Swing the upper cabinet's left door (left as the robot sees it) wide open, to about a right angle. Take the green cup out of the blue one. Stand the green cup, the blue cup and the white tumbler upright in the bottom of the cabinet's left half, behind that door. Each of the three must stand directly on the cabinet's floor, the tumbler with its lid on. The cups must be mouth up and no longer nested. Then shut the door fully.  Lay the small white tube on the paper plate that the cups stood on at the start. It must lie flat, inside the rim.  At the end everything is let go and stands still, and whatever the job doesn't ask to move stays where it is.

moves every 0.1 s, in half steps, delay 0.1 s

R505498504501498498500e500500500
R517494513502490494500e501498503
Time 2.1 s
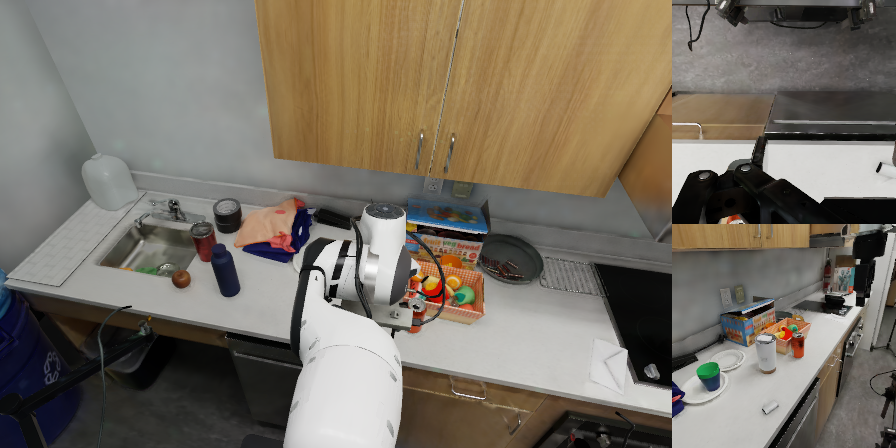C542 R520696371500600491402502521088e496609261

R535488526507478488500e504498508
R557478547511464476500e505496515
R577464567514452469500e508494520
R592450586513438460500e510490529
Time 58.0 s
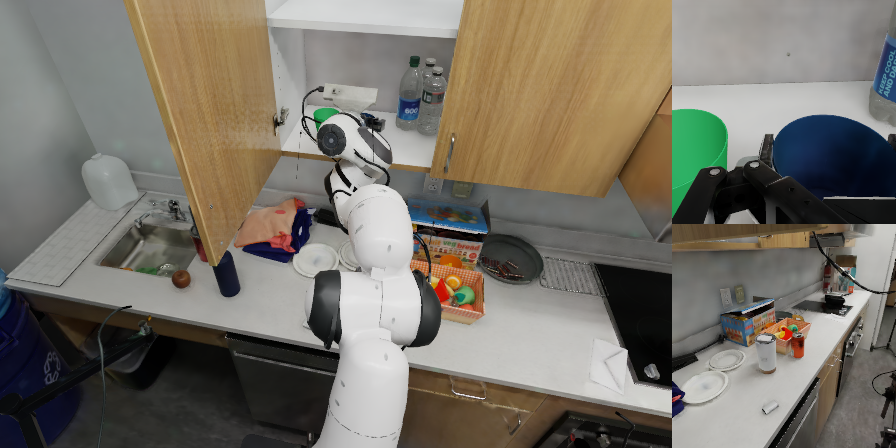C542 R520633512526532591596499473081e514629342

R513506511
R511502511504506501490
R511500511504506501490
R512500509504506501490
R514500509504506501490
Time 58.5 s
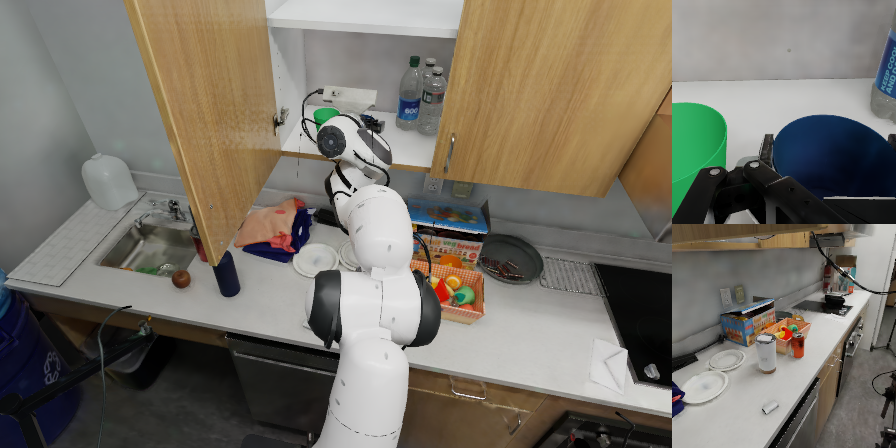C542 R520634513526532591596499473081e514630343

R512500509
R508500507
R505500504
hold
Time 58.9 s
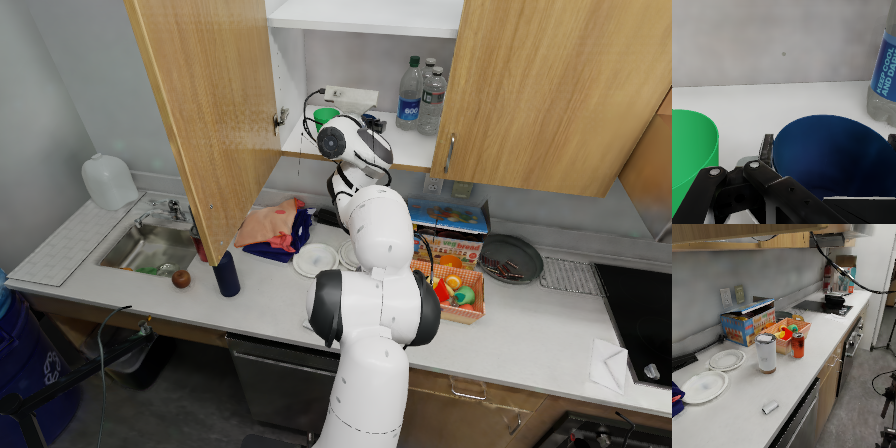C542 R521634514528531591596500471081e515631343

hold
hold
hold
hold
R500500500500498500514
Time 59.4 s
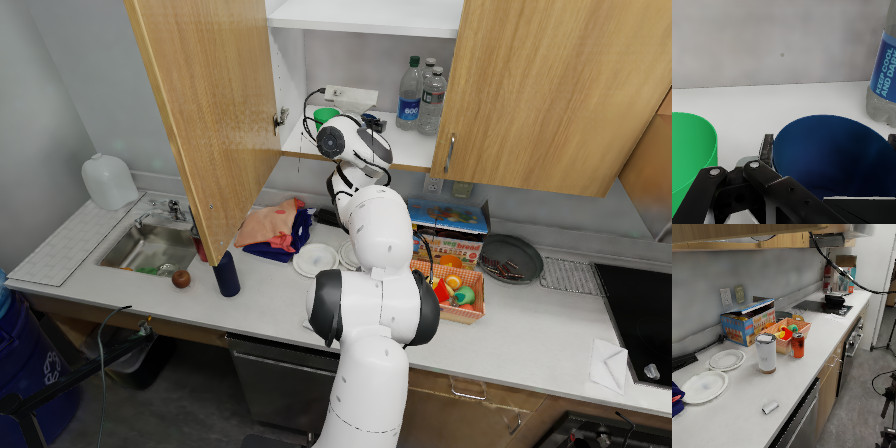C542 R522634514528531591596500470081e515631344

R500500500500498500508
R500500500500498500508
hold
R496482488
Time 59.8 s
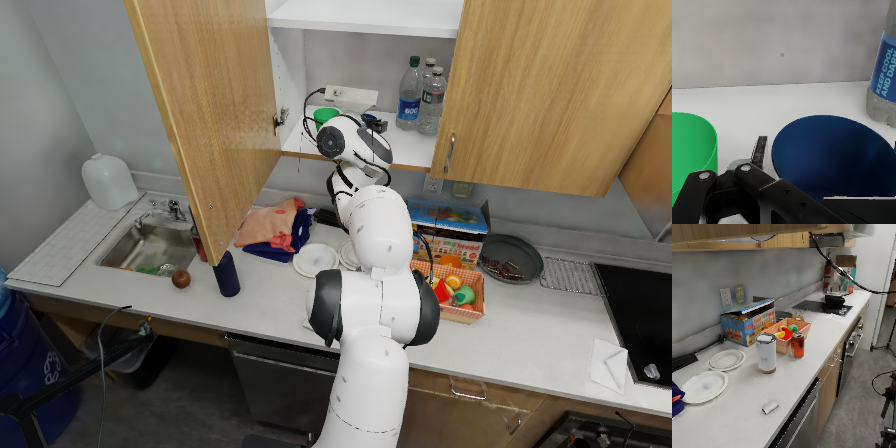C542 R522634514528531591596500470088e514631344

R492464476
R485460449
R477462423
R471480400
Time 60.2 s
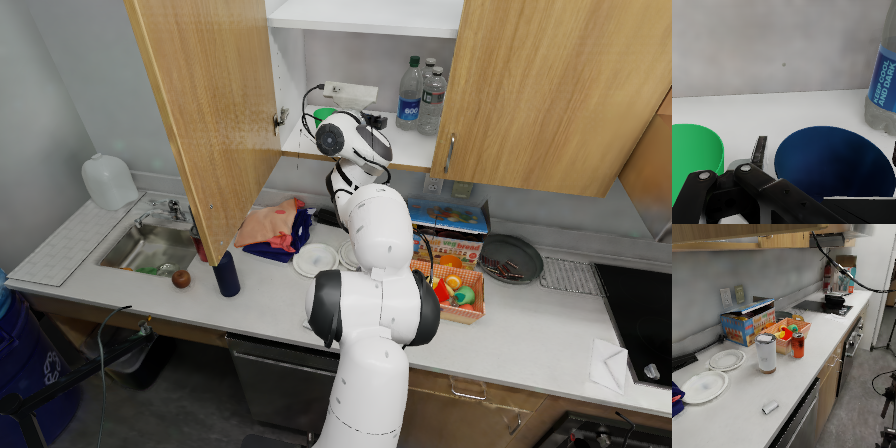C542 R520628512528529592596500471088e514628341

R468496381
R467510370
R479518392
R480522388
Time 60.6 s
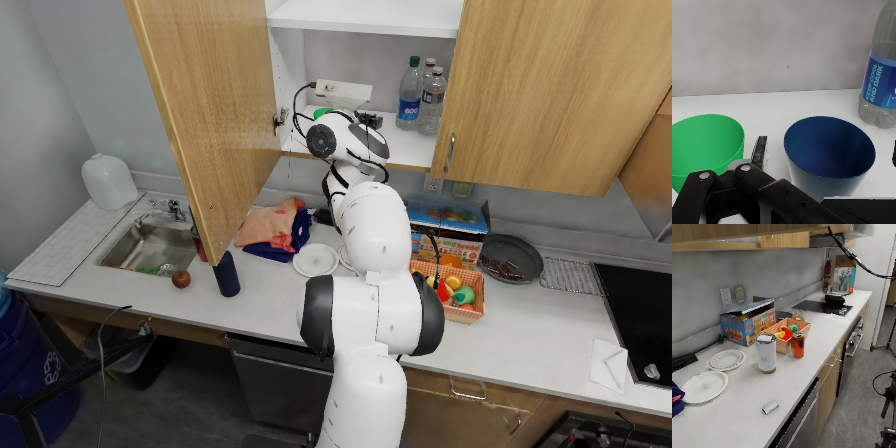C542 R515625501528529592596500471088e511619330

R481522384
R476522376
R484520394
R484522389
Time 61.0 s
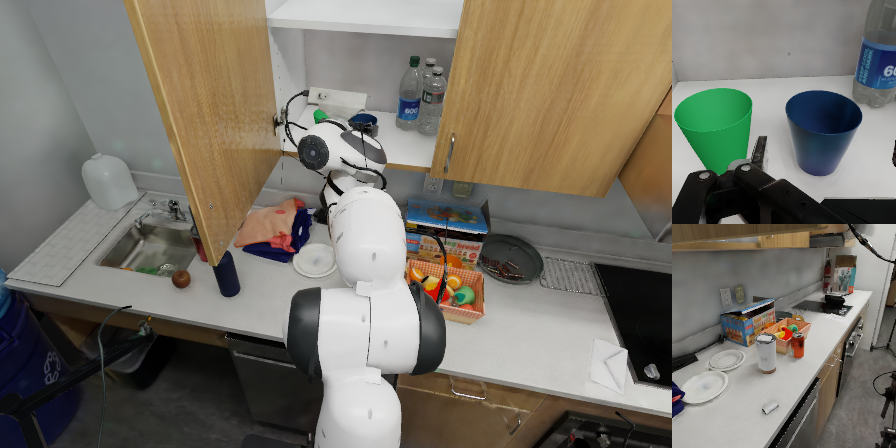C542 R512625489527530592596500471088e508613319

R483524385
R480526377497502501500
R486524394
R489540398497504501500
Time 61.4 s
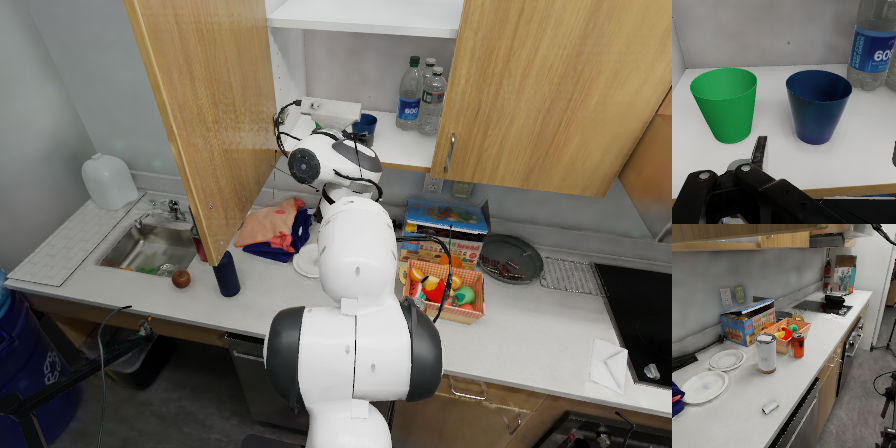C542 R508626478528530591596500471088e504608309

R490558400497506501500
R490576400497508501500
R497564418497506501500
R501574430497510501500
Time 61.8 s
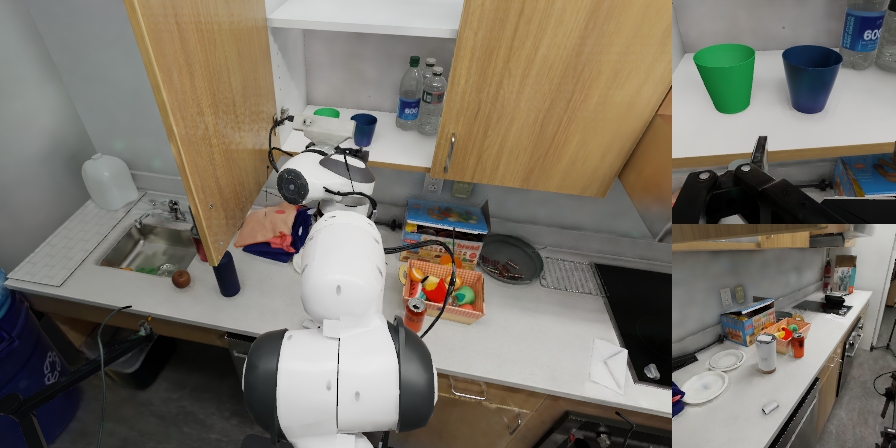C542 R506633468530530590595500468088e500606301

R503584441497512501500
R504600448497514501500
R505582457498512499500
R508584460500514500500
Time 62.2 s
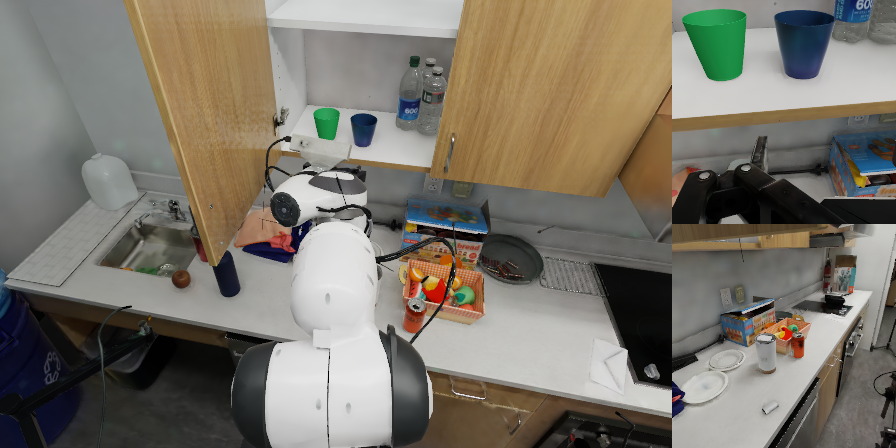C542 R505644464534531589593500464088e498606298

R510586463500516500500
R508598462500516500500
R506580466498514499500
R505586470498512499500
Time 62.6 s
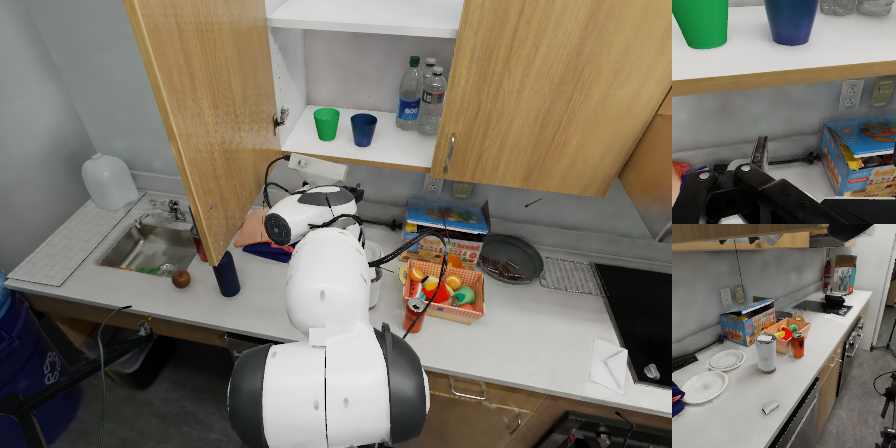C542 R505654461539530587591500459088e497606298

R506590472498514499500
R506604472500514500500
R503588475497512501500
R501592475497512501500
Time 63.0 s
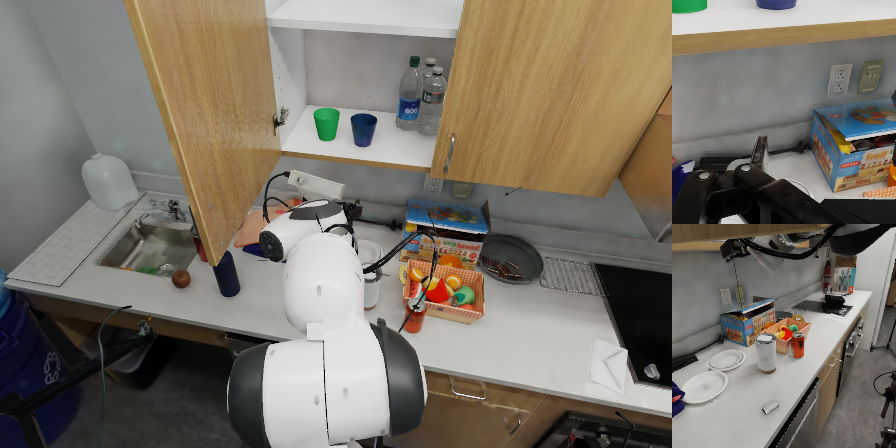C542 R506667458545530584588500453088e497606300

R501594475497512501500
R502604473500514500500
R500588477498510499500
R500592477498512499500
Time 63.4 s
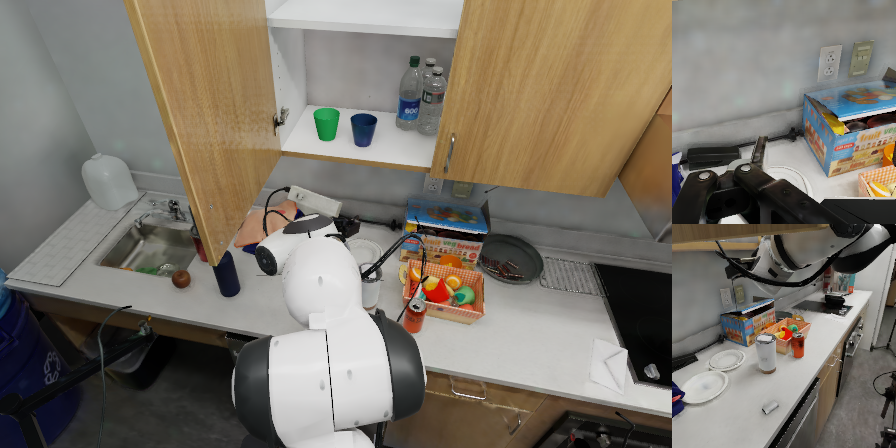C542 R506678456550531581585500447088e498607303

R500594477498512499500
R501604475500514500500
R498586476498510499500
R498590476498510499500
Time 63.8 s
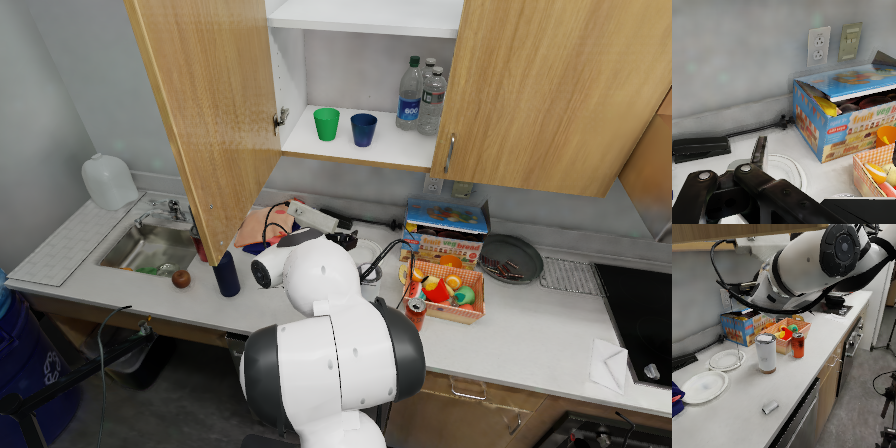C542 R506690455555531578582500442088e499608309

R501592475498512499500
R502602473500512500500
R500586477498510499500
R500590477498510499500
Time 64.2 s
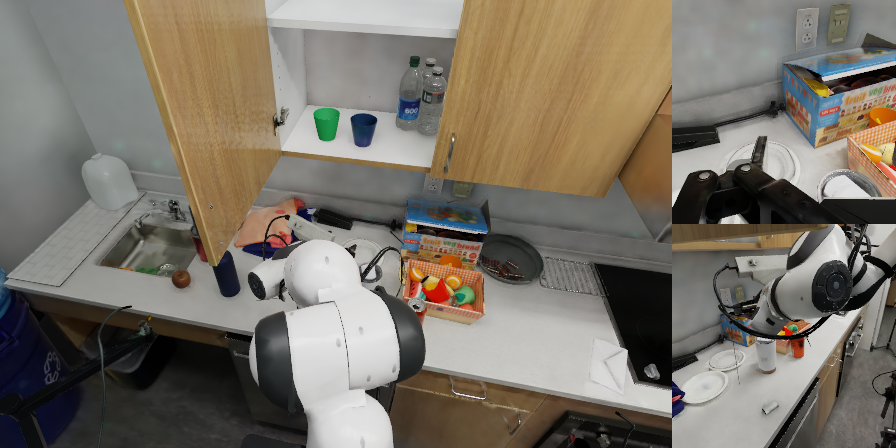C542 R506702453559531574578501438088e501610315

R500592477498512499500
R501602475501512498500
R498586478499510497500
R498590478498510499500
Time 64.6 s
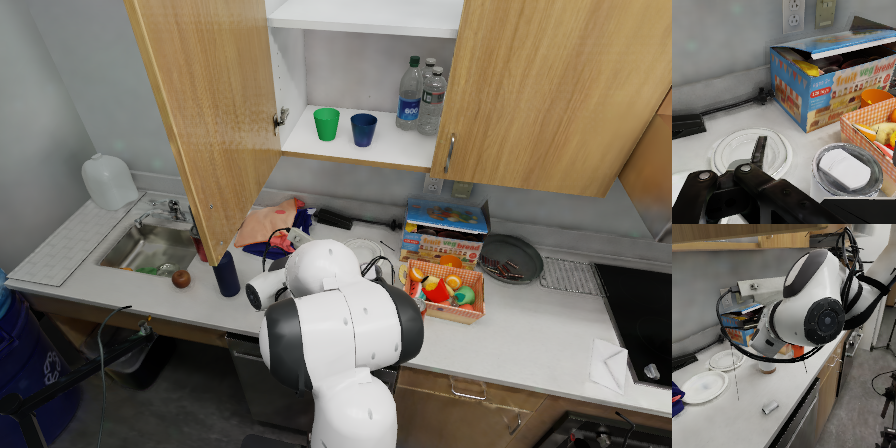C542 R507712451563531571575500434088e502613322

R499592478498510499500e496532556
R499598478500512500500e494540562
R499580485500510500500
R501584485500510500500
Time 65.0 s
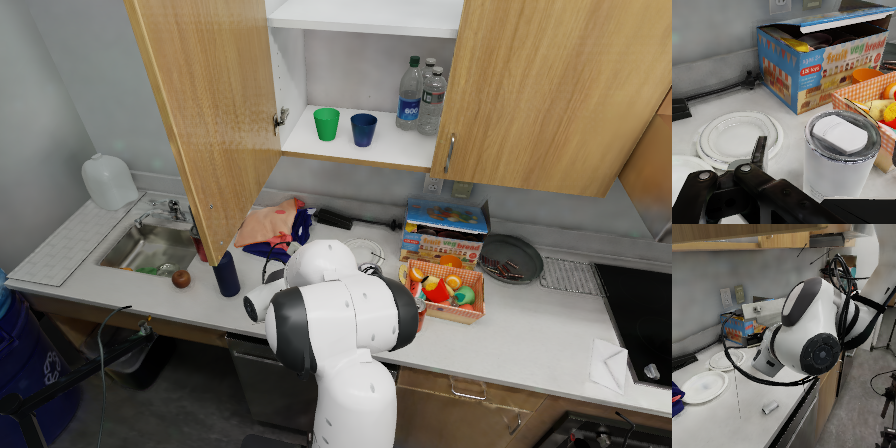C542 R506725448567531567571500429088e502619331

R503588486498512499500
R506598485498514499500
R505582487498510499500
R503586486498512499500
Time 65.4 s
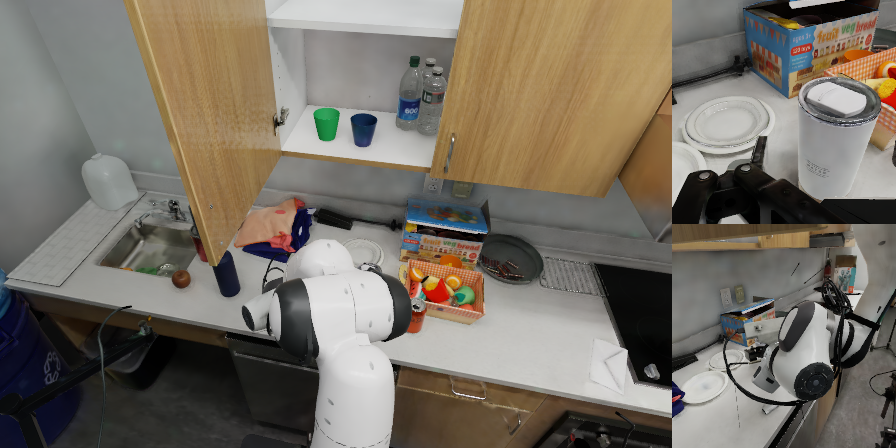C542 R506737446571531564567500426088e502625339

R503580486501512498500
R503576486501512498500
R503572486498510499500
R502560488498508499500
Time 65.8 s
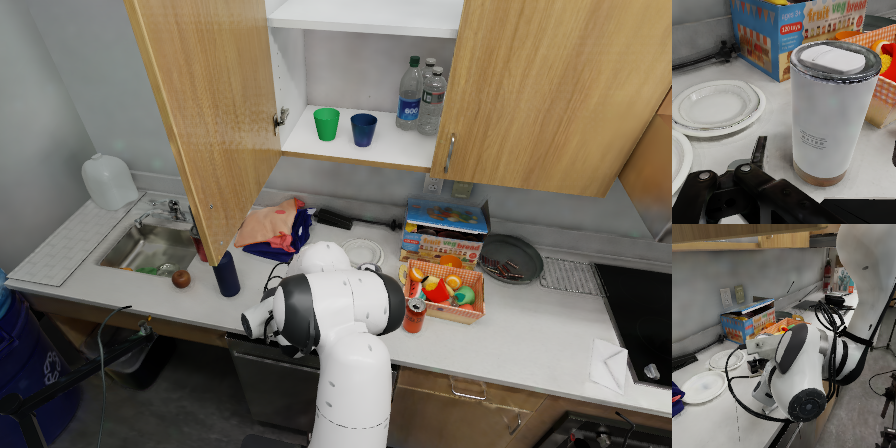C542 R506746445573531561564501423088e501630345

R504548489498508499500
R504538489498506499500
R504532489498506499500
R505530487499506497500
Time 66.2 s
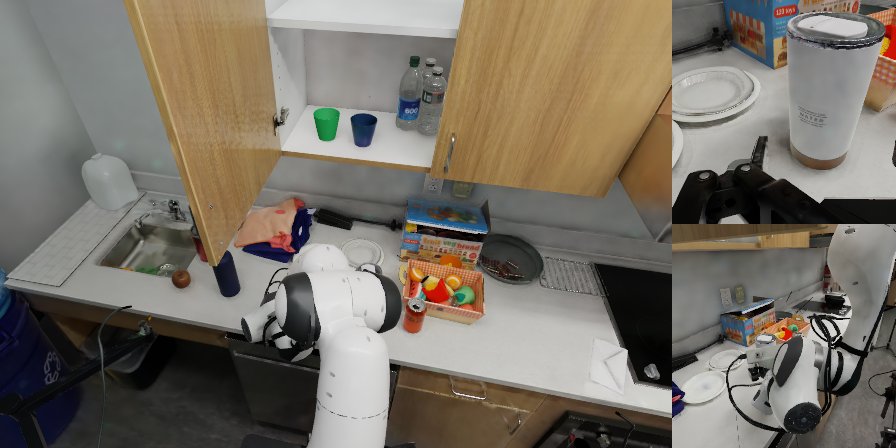C542 R506753444575531558561500421088e501635349

R505528487501506498500
R503528486501506498500
R503528486
R503522486
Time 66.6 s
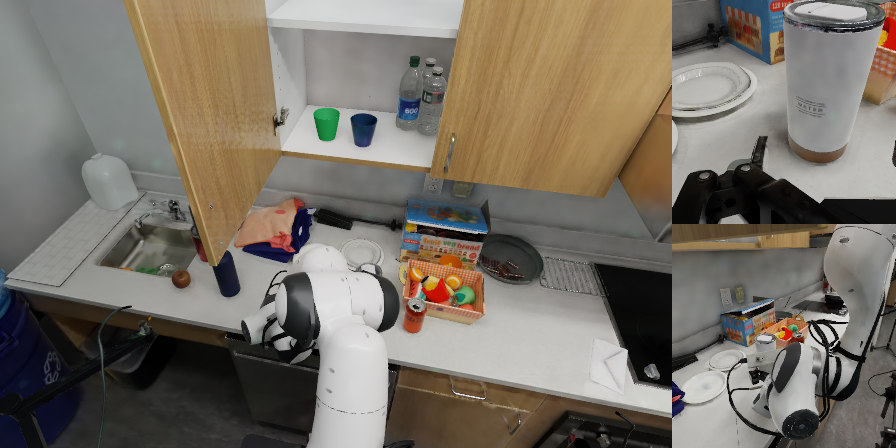C542 R506756444576531557560501420088e500638351

R503516486
R504510489
R504506489
R504506489
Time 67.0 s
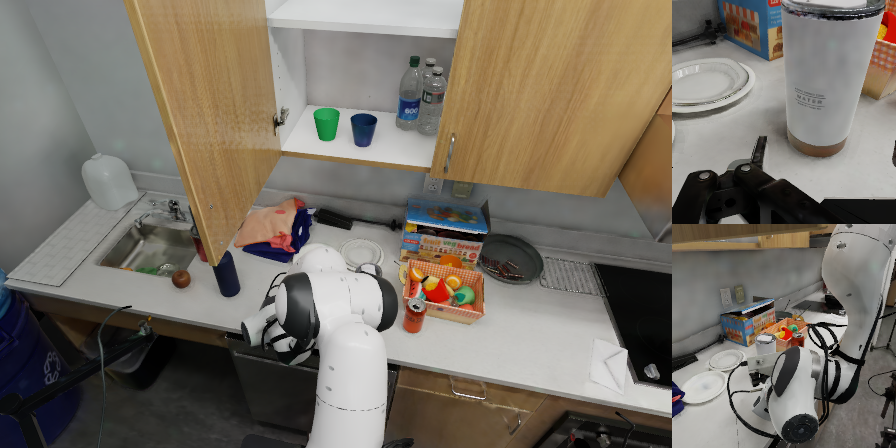C542 R506757444576531557560501420088e500639352

R504506489
R502504490
R501502492
R501500492
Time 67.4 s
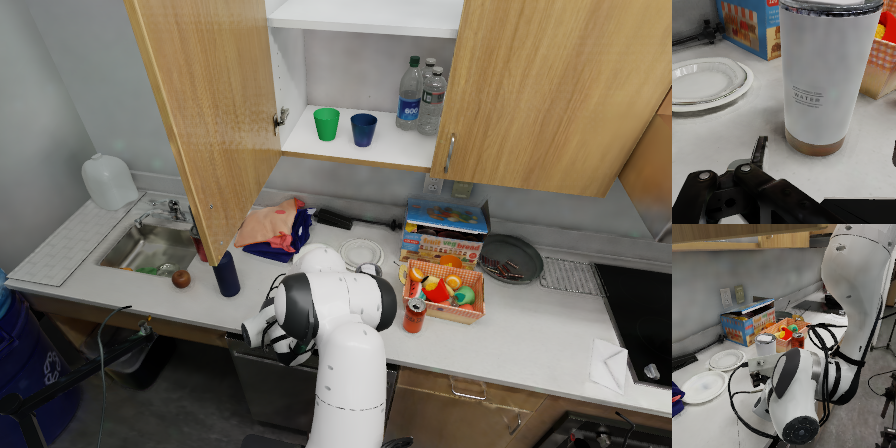C542 R506758443577530557559500420088e500639352

R502500494
R501498496
hold
hold
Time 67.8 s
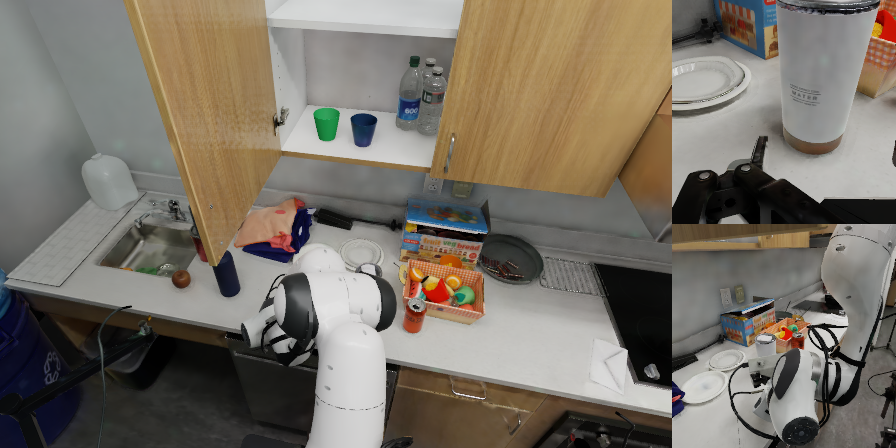C542 R507758443577530556559500419088e500640352

hold
R523512513
R545526528
R561540542
R569542560
R568540568498496506500
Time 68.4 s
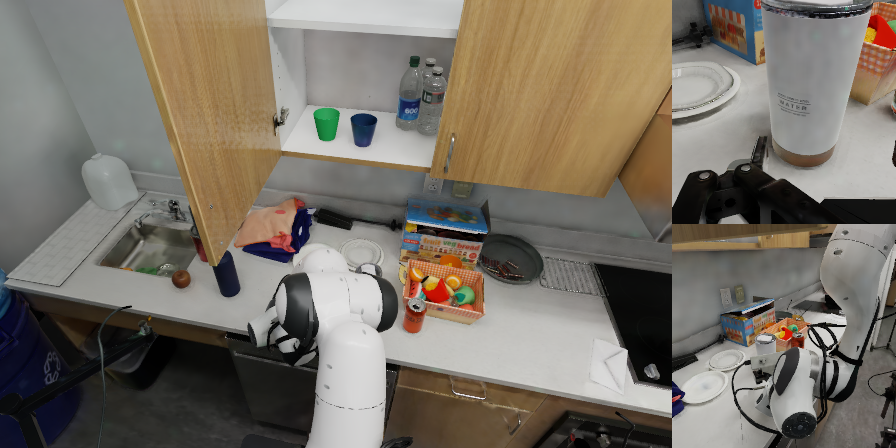C542 R514760444579528555557499418088e501641353

R562534568498496506500
R553524565498496506500
R542520558496494505500
R532518552494494504500
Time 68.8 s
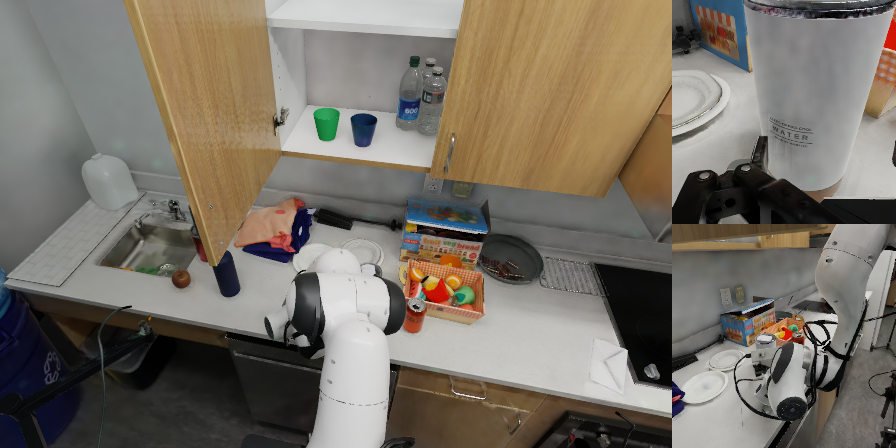C542 R524762451579528554556501417088e505644355

R523516547494492504500
R514516537495492502500
R513516533495492502500
R514518531493492502500
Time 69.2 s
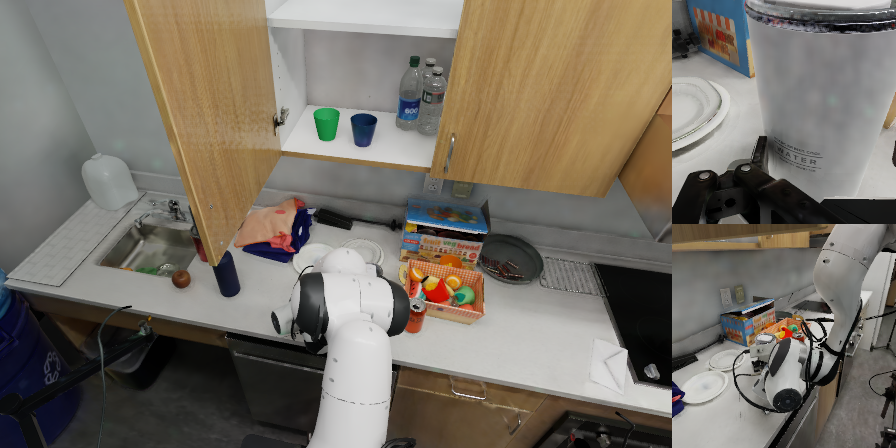C542 R527762454579528554556502417088e506645356

R516518532493492502500
R520516533493494502500
R518516532495494502500
R517516530495494502500
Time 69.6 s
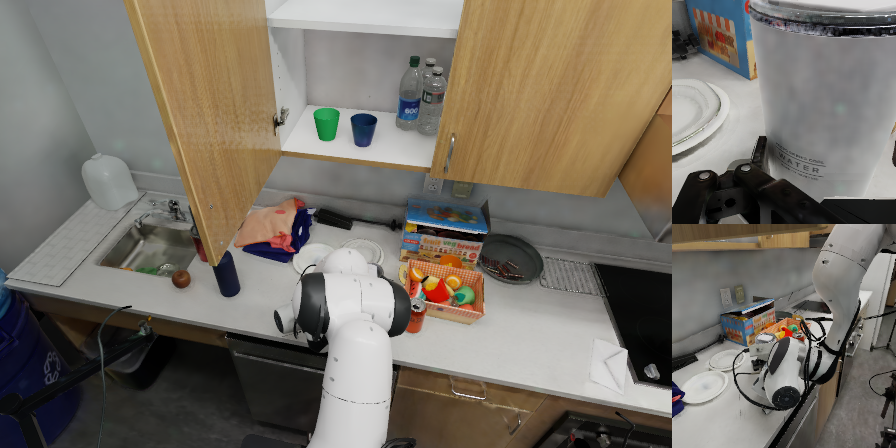C542 R529762456579528554556501417088e507646356

R514516526494492504500
R510516525492492504500
R507516522493492502500
R505514521493492502500
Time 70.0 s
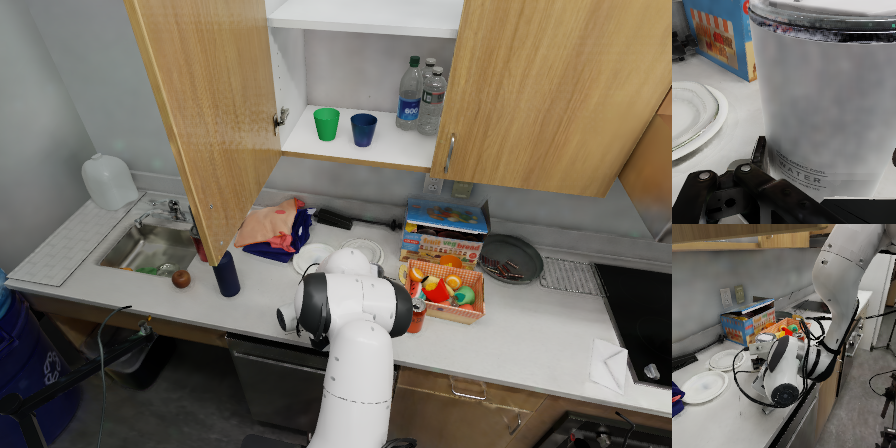C542 R531762456579529554556501417088e508646356

R503516520495492502500
R503516520495492502500
R503514516495494502500
R502510511
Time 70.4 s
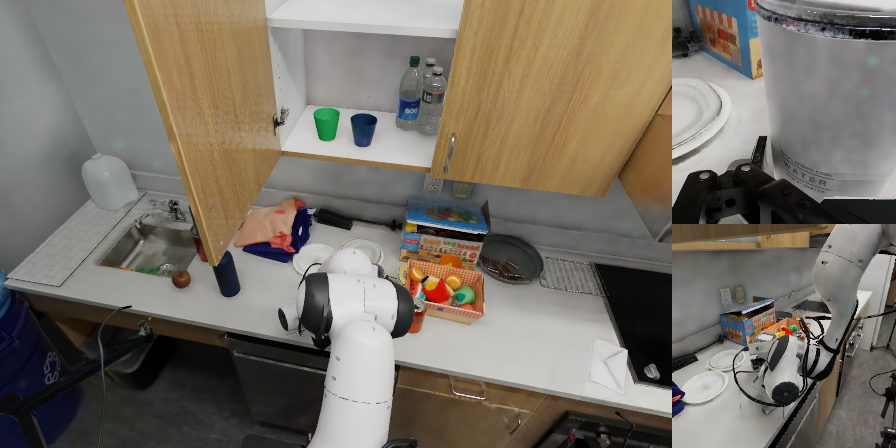C542 R531763458578530555558500419088e509647356

R497504507
R494500504
R493498502
R494498498
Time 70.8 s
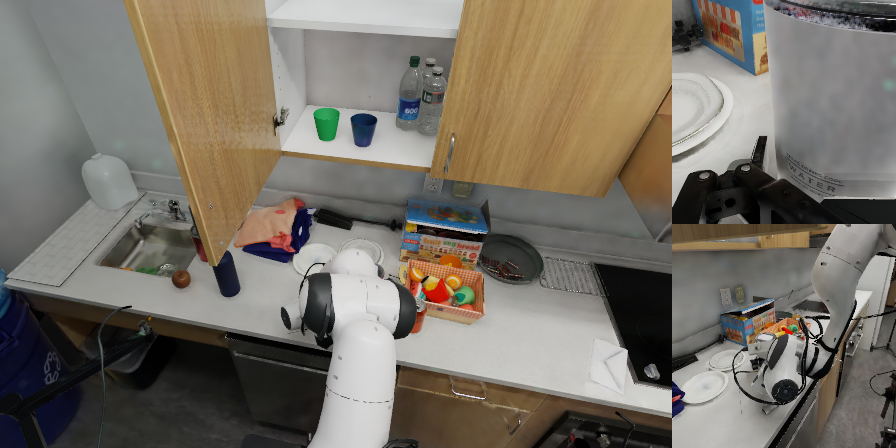C542 R531764459577531556559499419088e510648357

hold
hold
hold
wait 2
R501498496500502500460
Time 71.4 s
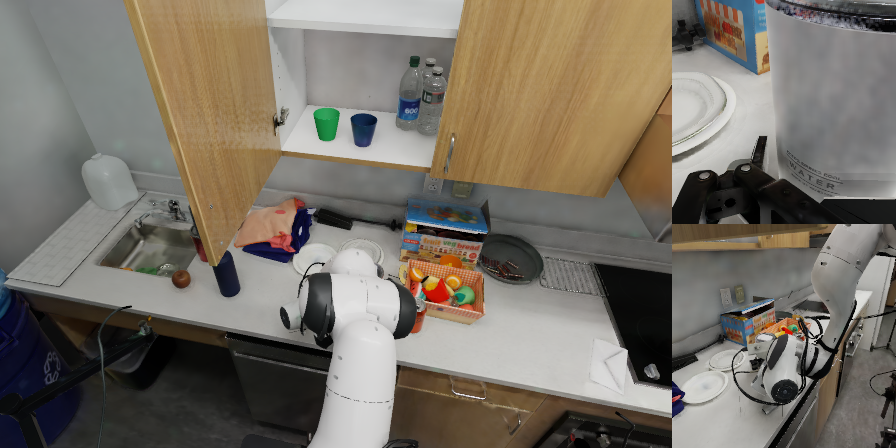C542 R531764459577531556559500419088e510648357

R501498496501502498460
R501500496501502498460
R501500496501502498460
R501500496501502498460
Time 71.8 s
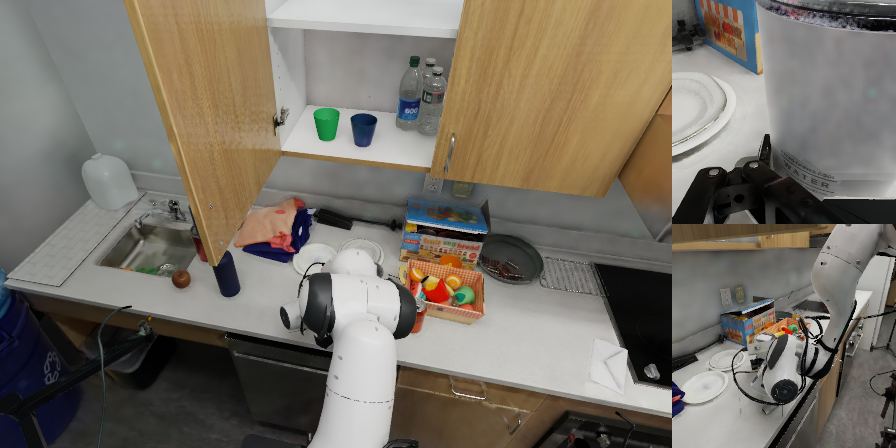C542 R531764459577531556559500419081e510648357

R501500496501502498460
hold
hold
hold
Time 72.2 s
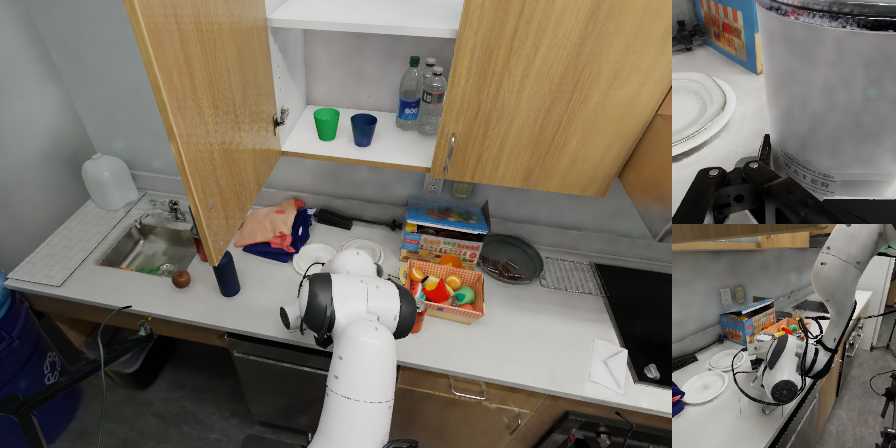C542 R531764459577531556559500419081e510648357

hold
R501472498
R501444498
R502398501500498500490
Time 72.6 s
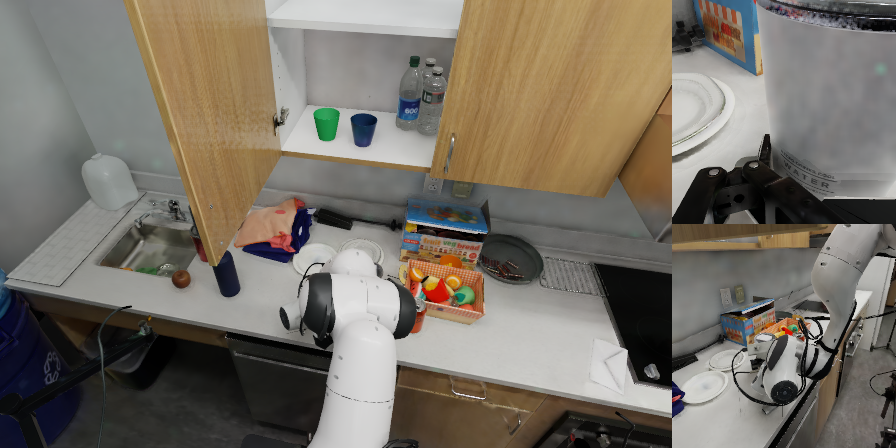C542 R531764459577531555558500419081e510646356

R501354503
R504320501500490500490
R502354494499490502490
R504354489499486502490
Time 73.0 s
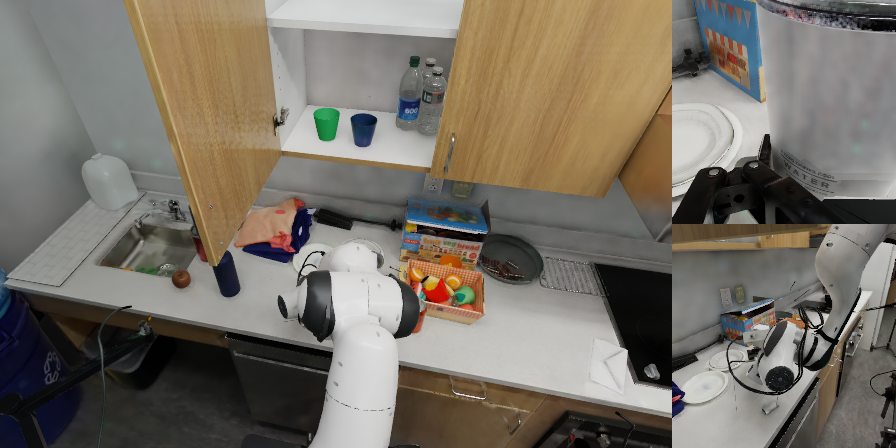C542 R531746462577530556559500419081e510638351

R506354485497482503490
R502340488497480503490
R503324491497478501490
R503360486497482501490
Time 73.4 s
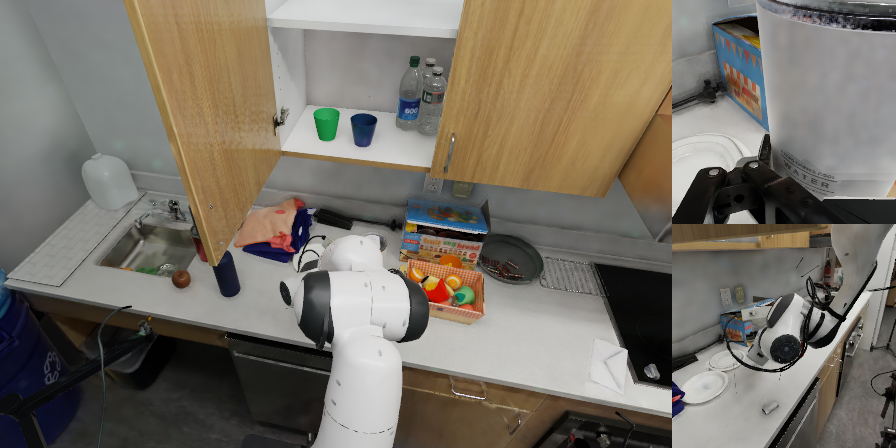C542 R531731463573530561564500423081e510628342

R500360483498482499490
R498358482497480501490
R499344487497478501490
R500326489500478500490
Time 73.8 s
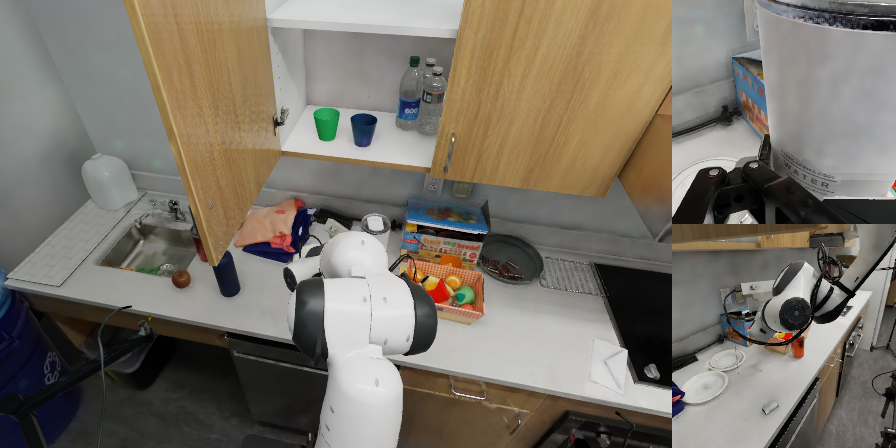C542 R532710464567531567571500429081e509618329

R500316487500478500490
R499316485500478500490
R499318485500476500490
R500320487500476500490
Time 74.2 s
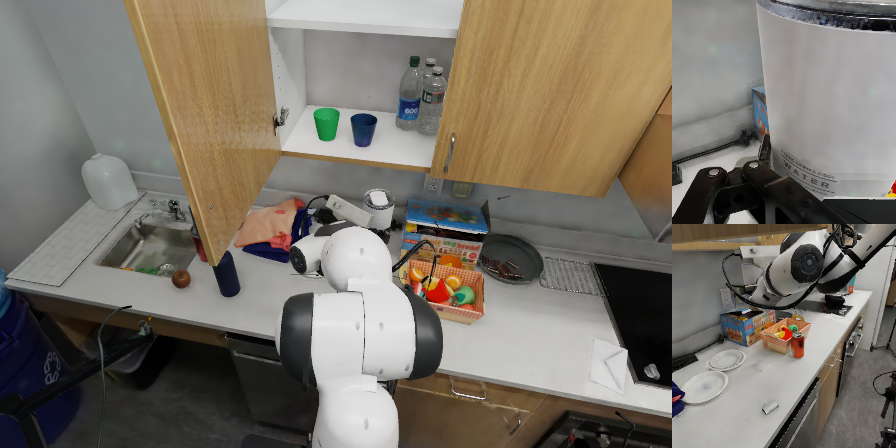C542 R532690464562531572576500435081e507612318

R501320492501476498490
R501318496501476498490
R500316500501476498490
R499316502501476498490
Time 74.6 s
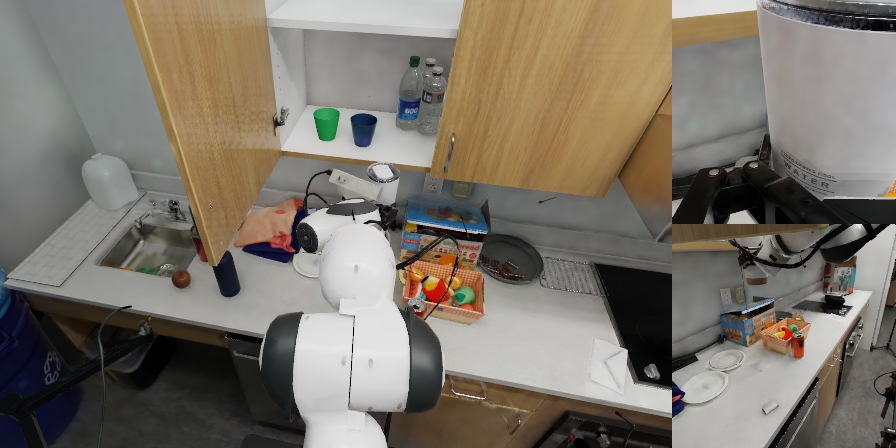C542 R533667464554532578582500443081e504608307

R499316504503474499490
R499318504503474499490
R499318504505474498490
R497340503505478498490
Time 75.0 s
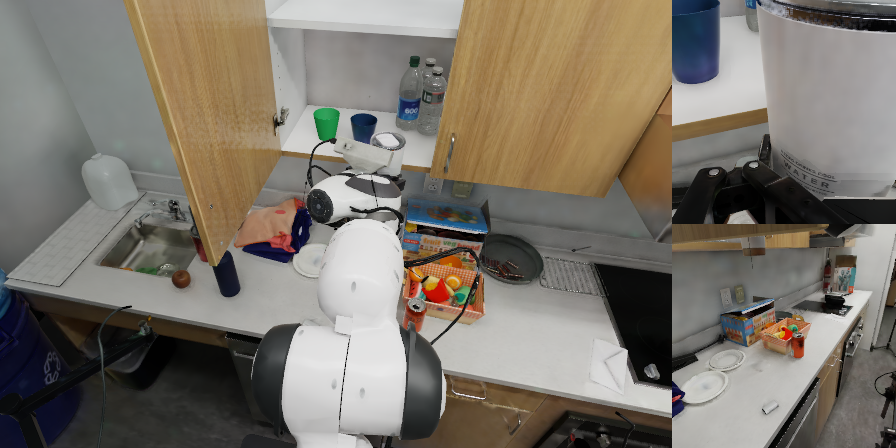C542 R534644465547533582587500451081e503606301

R497358503506480496490
R493400502506484496490
R491430501506488496490
R490452498507490498490
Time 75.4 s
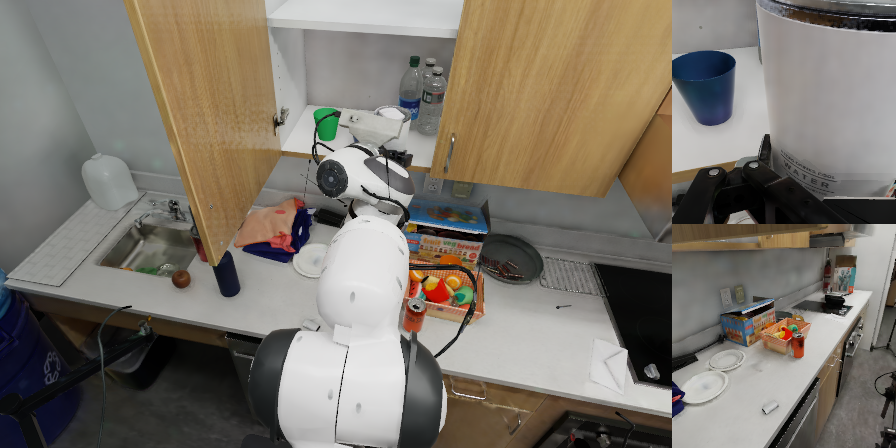C542 R535629465542534584590499456081e502606299

R490460498507492498490
R492460499507492498490
R492460499507492498490
R494464498507494498490
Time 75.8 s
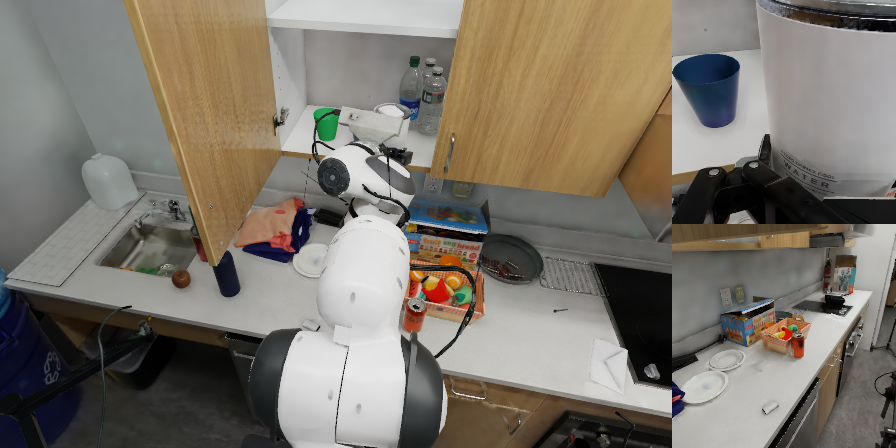C542 R534627465540533586591499458081e502606299

R497472497
R497484497
R498496499
hold
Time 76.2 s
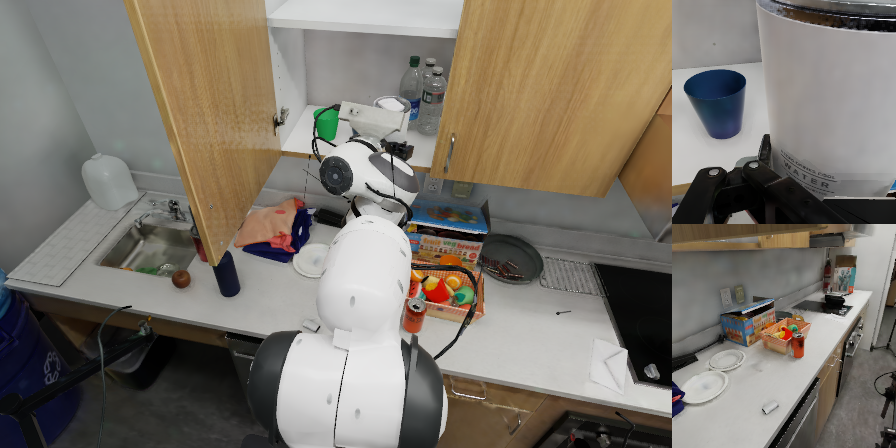C542 R533623465539530587591500459081e502606298

R499506502
R502506501
R502506501
R502506501
R502506501
R500506500
R500506500
R500504500
hold
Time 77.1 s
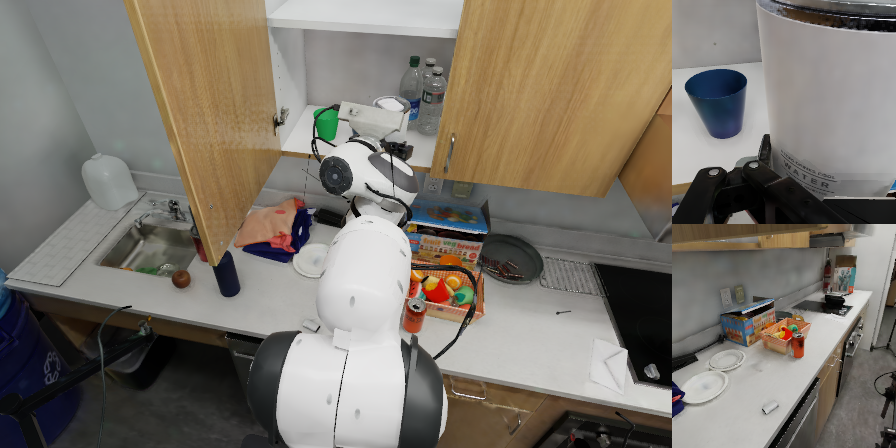C542 R533624465539531587591500460081e502606298

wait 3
R513502528
R525506554
R536506582
R546504600
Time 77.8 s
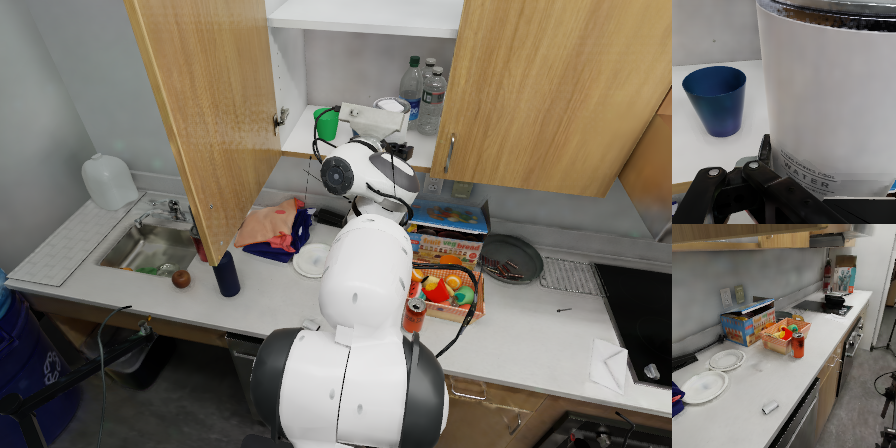C542 R535626468538531587592499460081e504607302

R550502613
R542498595
R542496595
R541494596
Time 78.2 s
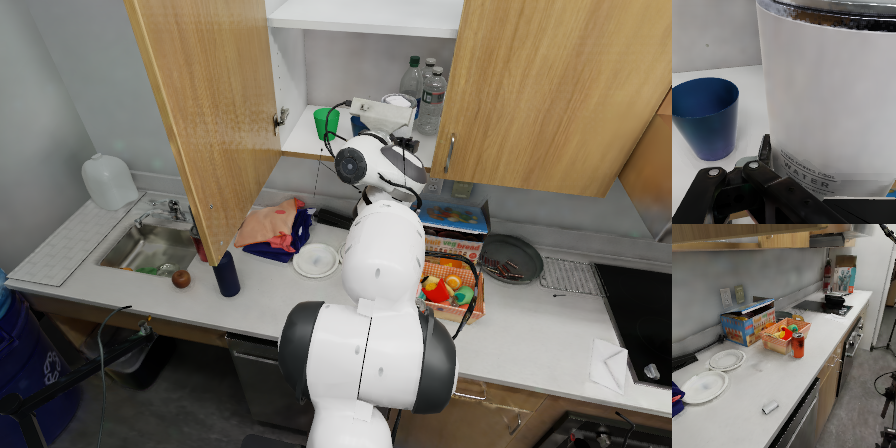C542 R541628480537531587592501460081e510610313

R541492601
R533492589
R529502583
R523506575
